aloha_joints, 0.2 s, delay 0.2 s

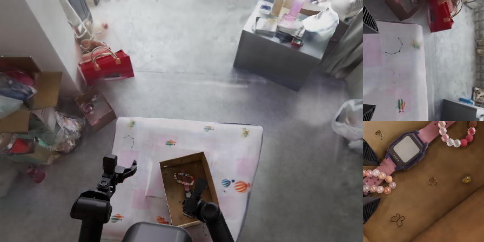R joints -2 -11 25 -90 -87 44 -76, 295 -107 20, 6 -4 -100, -35 -94 2, 45. L joints 12 9 1 -125 6 54 -5, 469 227 204, 80 -12 -58, -14 -99 2, 94. Camera 78 -49 1401, 45 2 -89, 8 -100 1
[0.216, 0.150, 0.016, -2.183, 0.101, 0.937, -0.092, 1.00, -0.028, -0.189, 0.442, -1.565, -1.511, 0.772, -1.325, 0.48]

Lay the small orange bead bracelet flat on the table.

[0.216, 0.150, 0.016, -2.183, 0.101, 0.937, -0.092, 1.00, -0.056, -0.240, 0.516, -1.570, -1.577, 0.705, -1.337, 0.08]
